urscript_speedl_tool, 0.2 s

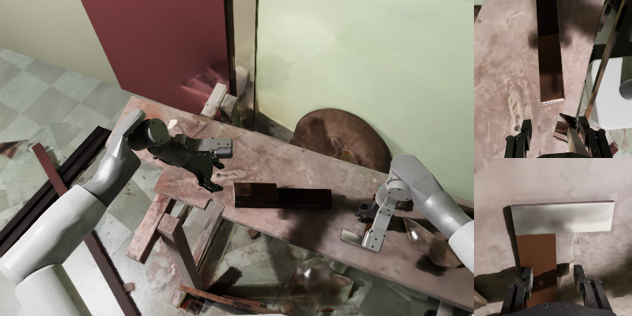R 354 1065 356, -3 100 -4, -93 -1 38, 49. L -69 918 430, 57 82 -1, -3 1 -100, 57. Camera 1081, -2 88 47, 100 2 0

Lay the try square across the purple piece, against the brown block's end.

speedl(in_tool([-0.029, -0.024, -0.016, 0.00, 0.04, 0.01]), a=5) # right
rq_move(45) # right
speedl(in_tool([0.000, 0.000, 0.000, 0.00, 0.00, 0.00]), a=5) # left
rq_move(52) # left
